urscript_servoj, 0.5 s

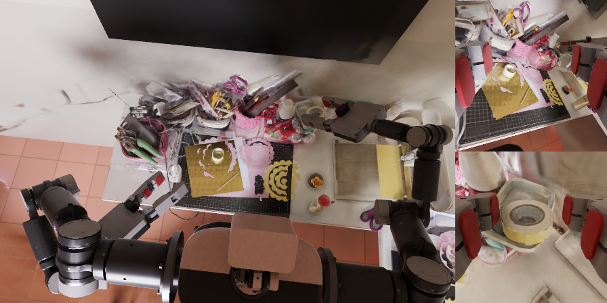R joints -49 79 -98 78 -138 81 -37, 607 -226 155, 50 50 -71, 72 -69 2, 90. L joints -123 -47 77 115 -86 109 -154, 258 252 230, 79 -56 -24, -36 -75 55, 106. Camera 6 58 1296, 33 2 -94, 11 -99 1
servoj([-0.8569, 1.3867, -1.7104, 1.3690, -2.4147, 1.4196, -0.6502]) # right
rq_move(38) # right
servoj([-2.1539, -0.8264, 1.3425, 2.0107, -1.5082, 1.9086, -2.6893]) # left
rq_move(0) # left

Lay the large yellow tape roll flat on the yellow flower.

servoj([-0.8724, 1.3824, -1.7050, 1.3703, -2.4110, 1.4128, -0.6612]) # right
servoj([-2.1583, -0.8239, 1.3440, 2.0082, -1.5086, 1.9117, -2.6917]) # left
